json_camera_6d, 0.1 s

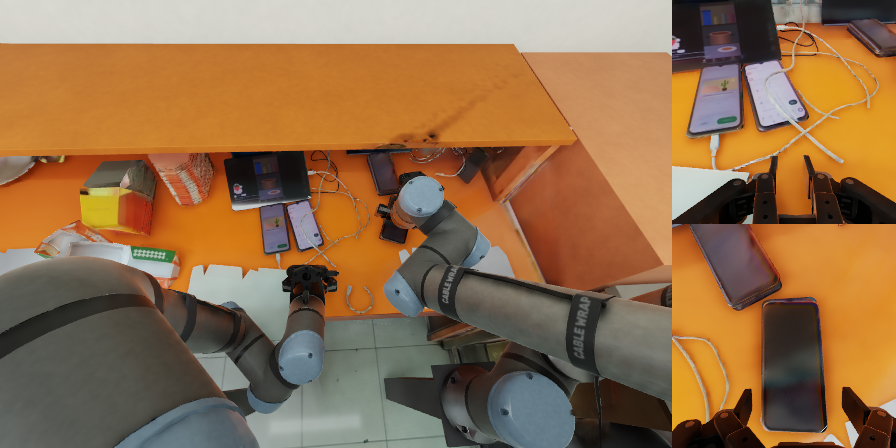R 187 -7 812, 9 15 98, 95 29 -13, 87. L -66 125 747, -3 -34 94, 100 1 3, 28. Camera 759, 3 -49 -87
{"right": {"position": [0.187, -0.007, 0.812], "rotation": [0.310, -0.944, 0.114, 0.946, 0.295, -0.132], "gripper": 0.087}, "left": {"position": [-0.066, 0.125, 0.747], "rotation": [0.018, -0.941, -0.338, 0.999, 0.007, 0.033], "gripper": 0.028}}

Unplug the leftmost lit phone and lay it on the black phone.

{"right": {"position": [0.187, -0.007, 0.812], "rotation": [0.310, -0.944, 0.114, 0.946, 0.295, -0.133], "gripper": 0.088}, "left": {"position": [-0.156, 0.102, 0.764], "rotation": [-0.124, -0.922, -0.367, 0.973, -0.185, 0.138], "gripper": 0.028}}
